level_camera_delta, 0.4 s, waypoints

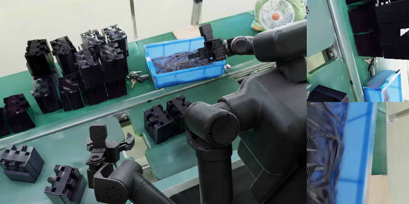R 199 953 1078, -37 71 60, 89 7 45, 21. L -153 871 549, 1 57 82, 100 -2 1, 108. Camera 1031, 0 78 63, 100 0 0

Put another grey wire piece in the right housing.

R517506514505497493501
